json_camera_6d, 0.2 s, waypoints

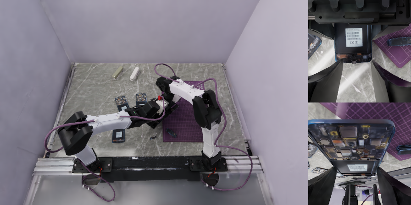R 34 69 1003, -14 63 76, 73 59 -35, 71. L 2 92 954, 45 -3 89, 71 62 -34, 51. Camera 954, 3 -52 -85
{"right": {"position": [0.034, 0.069, 1.003], "rotation": [0.671, -0.506, 0.542, 0.728, 0.590, -0.349], "gripper": 0.071}, "left": {"position": [0.002, 0.092, 0.954], "rotation": [0.543, -0.785, -0.299, 0.709, 0.619, -0.337], "gripper": 0.051}}

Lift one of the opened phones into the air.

{"right": {"position": [0.034, 0.069, 1.003], "rotation": [0.670, -0.506, 0.543, 0.728, 0.590, -0.349], "gripper": 0.031}, "left": {"position": [0.006, 0.087, 0.949], "rotation": [0.536, -0.786, -0.308, 0.710, 0.617, -0.340], "gripper": 0.018}}
